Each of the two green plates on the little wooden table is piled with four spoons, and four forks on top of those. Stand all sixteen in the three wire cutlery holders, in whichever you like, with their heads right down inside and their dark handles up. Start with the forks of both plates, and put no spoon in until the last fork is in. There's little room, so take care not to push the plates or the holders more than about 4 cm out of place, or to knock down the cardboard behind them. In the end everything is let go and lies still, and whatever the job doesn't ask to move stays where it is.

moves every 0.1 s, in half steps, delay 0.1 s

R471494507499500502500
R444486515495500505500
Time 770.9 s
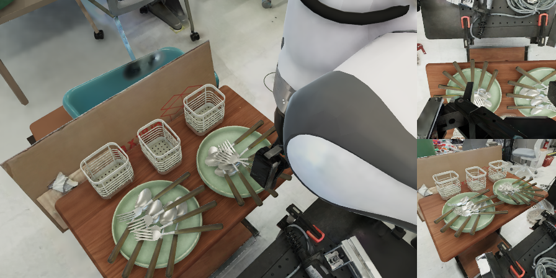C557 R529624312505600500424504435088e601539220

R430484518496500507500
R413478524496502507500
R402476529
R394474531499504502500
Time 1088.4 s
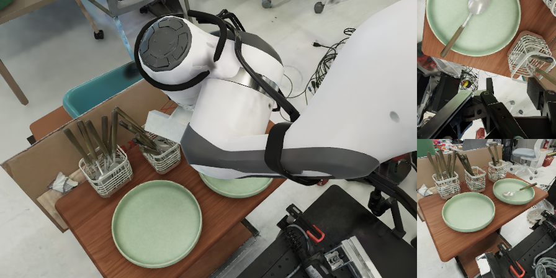C557 R504651363519590539410500544046e566540262

R560518502478528511500
R567522507478530513500
R571526506475534516500
R556522503479528515500
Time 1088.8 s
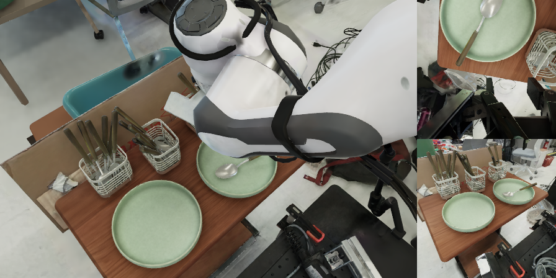C557 R514654364518595527418500557046e568540264

R563526508479530517500
R565530507478534520500
R550528505481528517500
R558532511482532519500
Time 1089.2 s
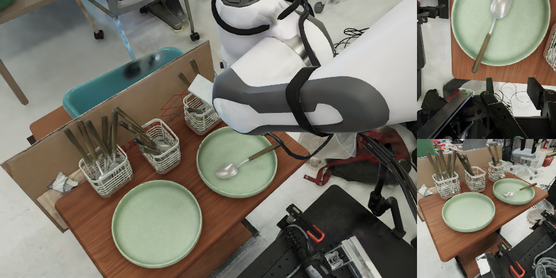C557 R524657365513598515427500568046e570540265

R560538513480534521500
R548536511483530516500
R555544516482532519500
R555550518483534523500
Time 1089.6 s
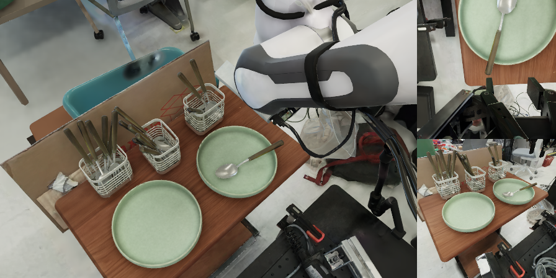C557 R533661367506600505437500578046e572540267

R542542515486528520500
R541552517488528519500
R530556516490528519500
R524560517490526519500
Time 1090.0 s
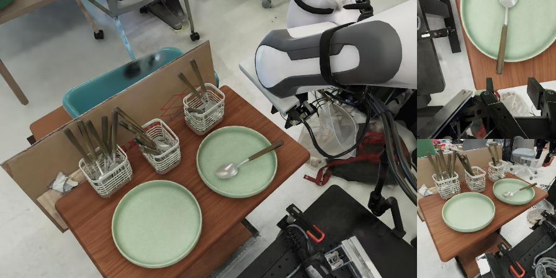C557 R541667367496600497448500586046e573541271

R518560516493522514500
R510554516496516509500
R502548516497512507500
R497538513499510506500
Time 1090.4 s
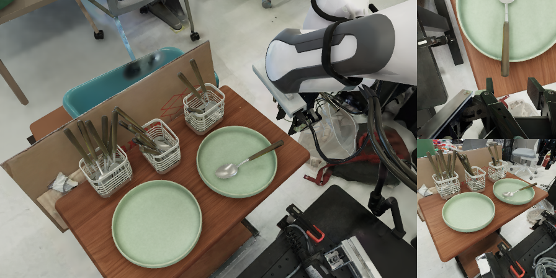C557 R544674368490599494456501590046e572543275

R497534513499508504500
R497530513501506504500
R499530513500506502500
R497524513500506502500
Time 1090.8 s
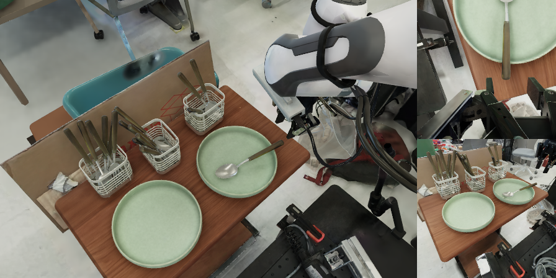C557 R544678368489599493457501590046e571544277

R496524511500506502500
R496524511501506504500
R494520512501506504500
R496516511501506504500
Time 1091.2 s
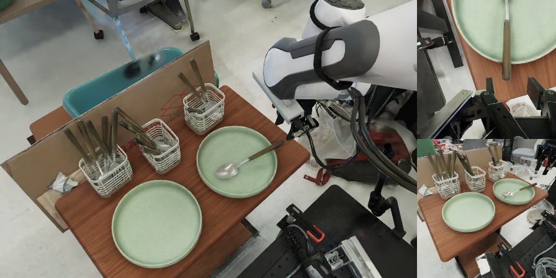C557 R545680368489599494457501590046e571545278

R496514509
R496512509
R496512509
R496512509
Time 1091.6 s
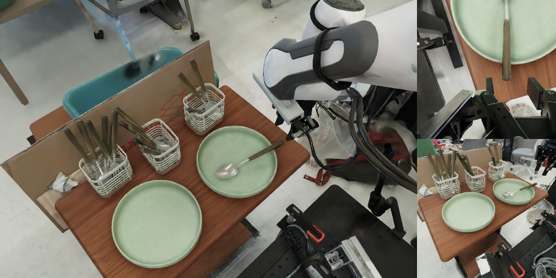C557 R545680368488599494457501590046e570545279

R498510509
R497508507
R497504507
R497500505
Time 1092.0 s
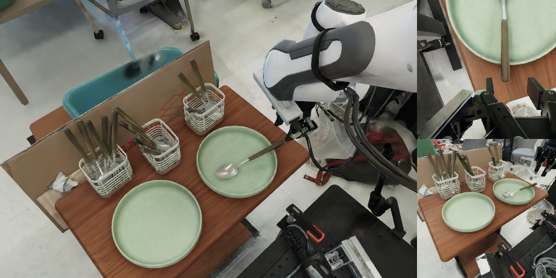C557 R544682369487599494459500591046e570546280

R497496505
R497496505
R499496504
hold
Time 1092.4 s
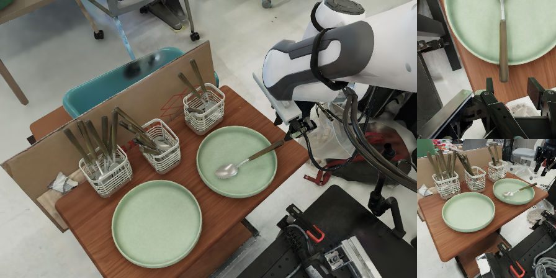C557 R544682369487599495459500591046e570546280

hold
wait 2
R498528500498500499494
R497550503498500499494
R495562505
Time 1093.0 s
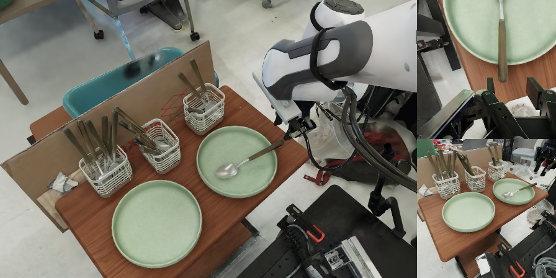C557 R544683369487599494459500591042e570547281

R496564509
R498558511
R498546511
R498532509
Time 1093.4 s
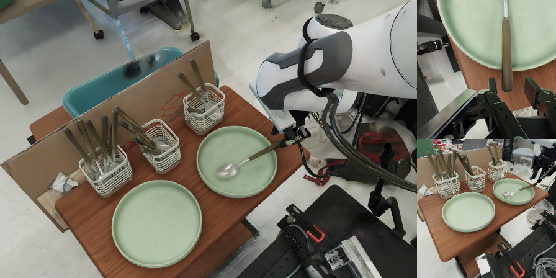C557 R543692369488599492459502591039e567550286

R498524509
R497518507
R499518506
R499514506
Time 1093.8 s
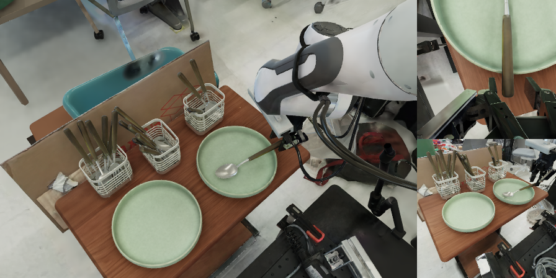C557 R543696370488599492459502591039e566552289

R502514501
R503512497
R503510495
R503508495
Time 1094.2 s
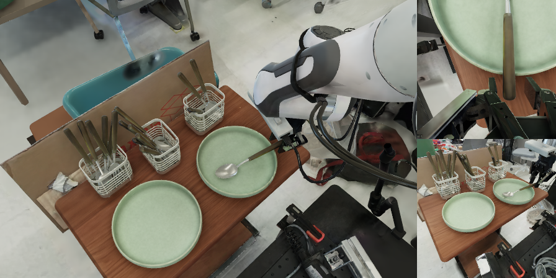C557 R543698369488599492459502591039e566553290

R501504496
R501502498
hold
R503500497
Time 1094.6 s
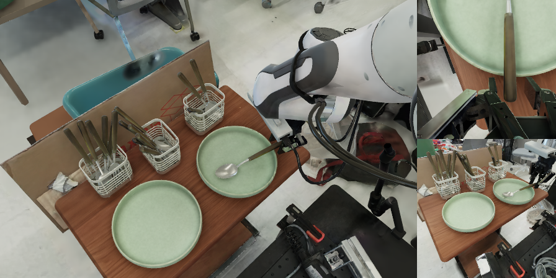C557 R543699369488599492459502591039e566554290

R503500497
R503500495
R503500493
R501498494
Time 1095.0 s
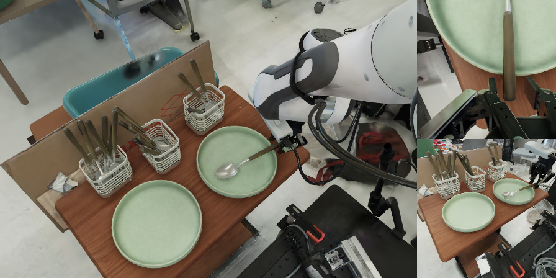C557 R544699370488599493459501591039e566554290

R501496496
R500494498
R500494498
R500494498
R500494498
R500494498
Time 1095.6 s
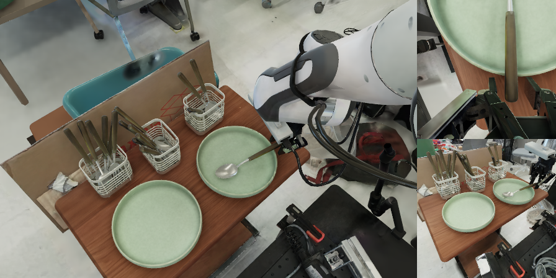C557 R544699369488599494459501591039e566554290

R500496498
hold
hold
hold
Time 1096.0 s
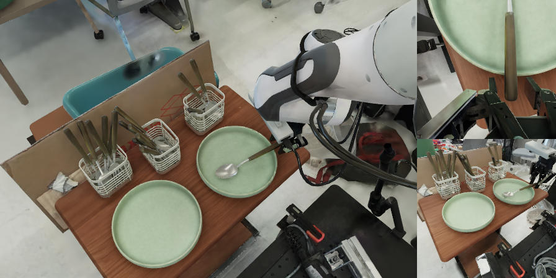C557 R544699369488599494459500591039e566553290

hold
R500500500500500500461
R500500500500500500461
R500500500500500500464
R500498500500500500474
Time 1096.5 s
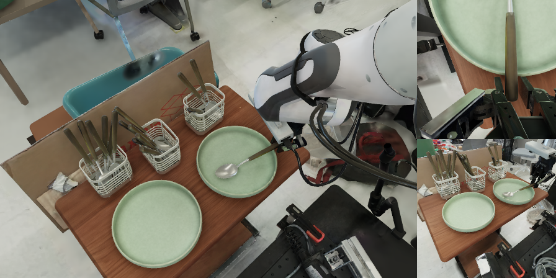C557 R544699369488599494459500591021e566553290

R500498500500500500484
R500498500500500500486
R502476501500500500486
R504454501500500500486
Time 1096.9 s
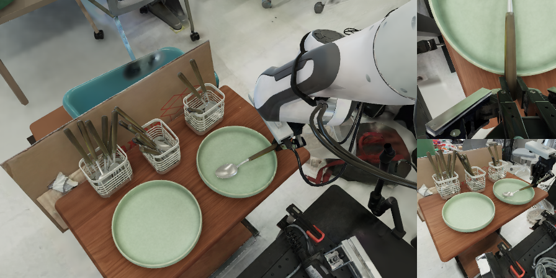C557 R544698369488599494459500591015e566553289

R509422502500492500490
R513398501498484499490
R516398498498468499490
R516408500498456499490
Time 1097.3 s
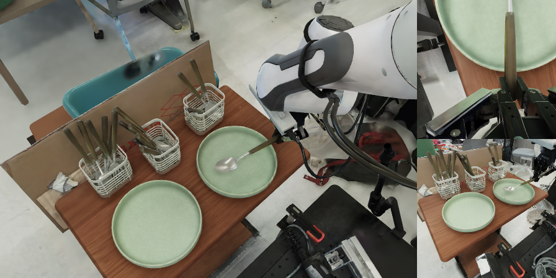C557 R543689370486599494455499589015e569549285

R513426503499450496490
R510440508499446496490
R503448512499444494490
R499450515497444497490
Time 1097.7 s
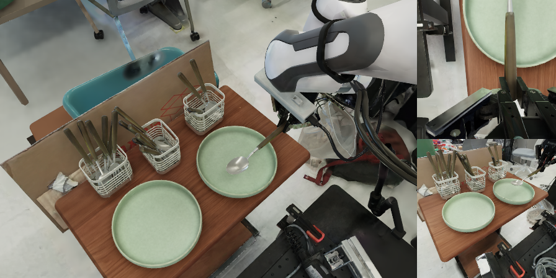C557 R544677370488599492435498576015e572545279

R496450517497444497490
R494450520499444496490
R493450522501444494490
R491450523501444494490
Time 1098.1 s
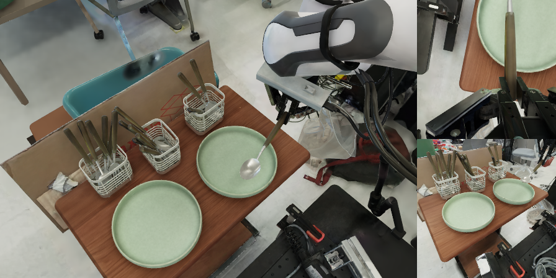C557 R542670371490599489416498554015e573544277

R489452523504444493490
R489452525508446492490
R491454525514448491490
R491456523518450490490
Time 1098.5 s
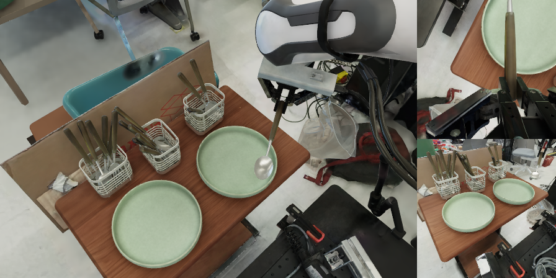C557 R540663373494599491404497529015e573543276

R489456523522450491490
R485458524527450492490
R483462523528450496490
R482464519528450498490
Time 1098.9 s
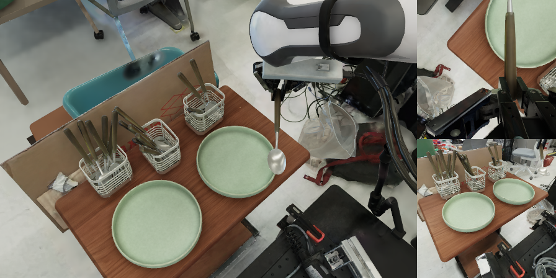C557 R537656376498600500400498503015e573542272

R481464517529450500490
R481464517529452500490
R479464515529452501490
R477464516530450503490
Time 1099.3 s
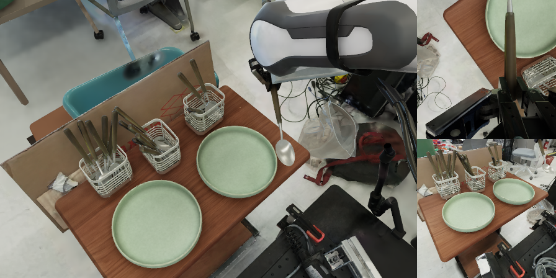C557 R534650379495599513402498479015e575540267

R475464516528450506490
R473466515527450508490
R471466515525452511490
R469466515526452513490
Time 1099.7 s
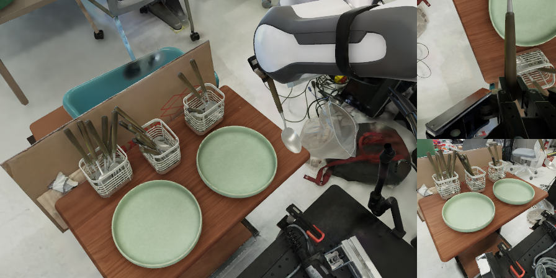C557 R530644382486596524411499454015e576538263

R467466518524452515490
R467466518524452515490
R464466521523452517490
R462466523523452517490
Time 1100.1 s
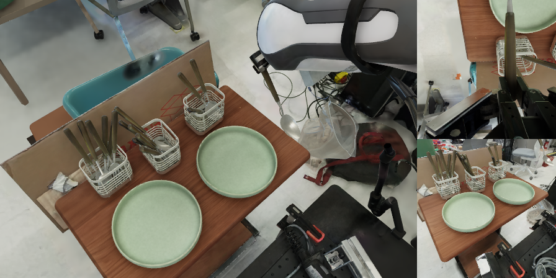C557 R525639384471591529425498434015e577537261

R454464531526458523490
R448458541527462527490
R434456552530476532490
R422456561533486535490
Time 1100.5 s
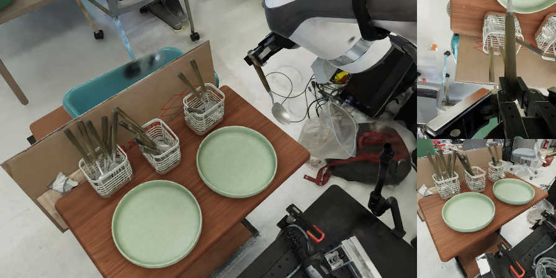C557 R520634386453582532441497419015e577537260

R412470570534494539490
R407484575532498540490
R409500579531500536490
R420508578528500531490
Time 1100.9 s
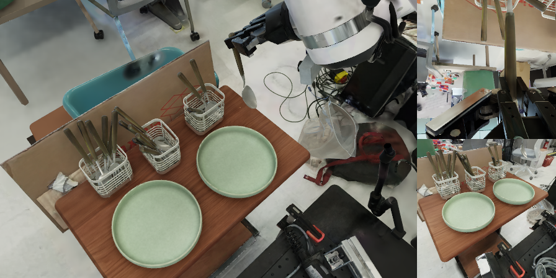C557 R508627391434563541445497417015e575538263

R430512572522502526490
R441516563517500519490
R447516555513500513490
R456514549511498510490
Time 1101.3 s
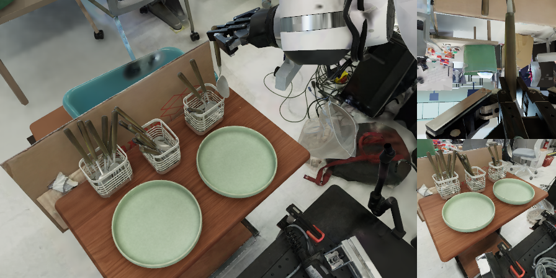C557 R499628397427549548444499417015e572541270

R461514544508498506490
R469518536505498505490
R476522530
R480526527
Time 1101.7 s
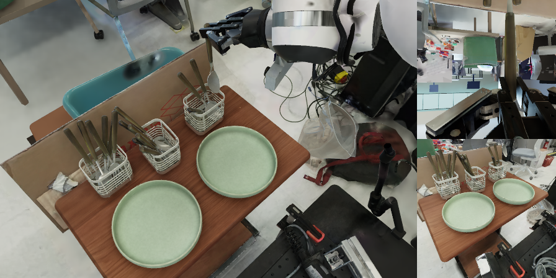C557 R496629400425544550444499417015e570543273

R481522525
R483522523
R485522522
R486520520
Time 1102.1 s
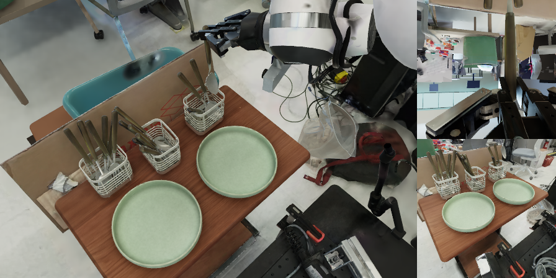C557 R495631401425544550444499417015e570543275

R486516520
R486512520
R486510520
R486510520
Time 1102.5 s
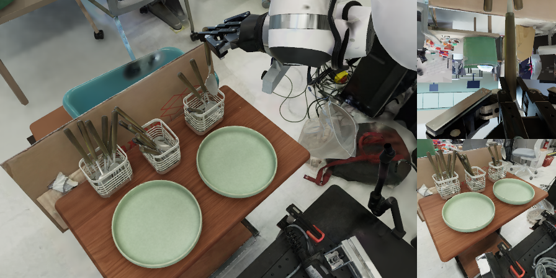C557 R495632401425544550445499417015e569544276

R486510520
R488512517
R491510514
R494506510
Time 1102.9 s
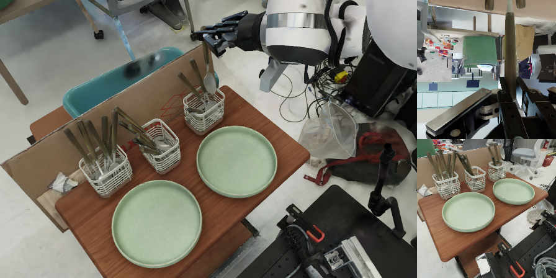C557 R494633402425544549445500417015e569545277

R499500504
hold
R503496497
R503496497
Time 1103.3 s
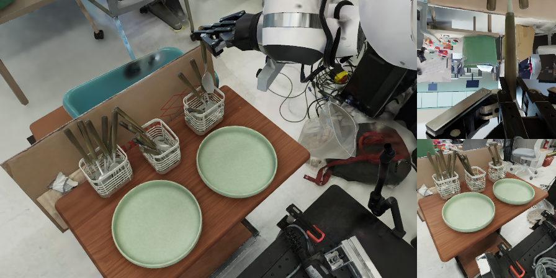C557 R493633404425544549445500416015e568546279

R503498495
R503498495
R503498495
R503498495
R503498493
R501498494
R501498494
R501498494
R503498493
R503500495
